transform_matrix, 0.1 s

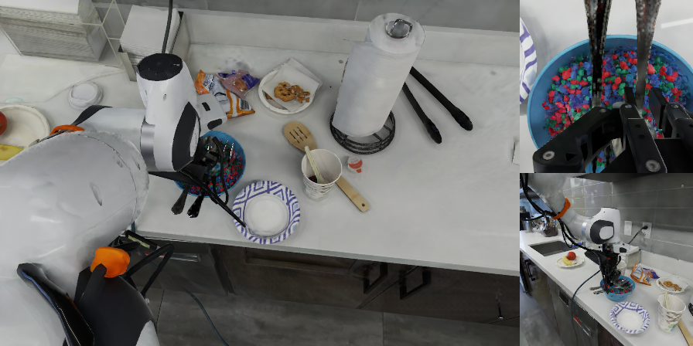R 583 -43 72, 0 0 -100, 27 96 0, 20. Camera 167 -207 873, 46 2 -89, 2 -100 -1
matrix: -0.962 0.272 -0.001 0.583 0.272 0.962 0.001 -0.043 0.001 0.000 -1.000 0.072; gripper: 0.020

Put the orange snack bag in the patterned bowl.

matrix: -0.963 0.270 -0.007 0.585 0.270 0.963 -0.009 -0.046 0.004 -0.010 -1.000 0.105; gripper: 0.062
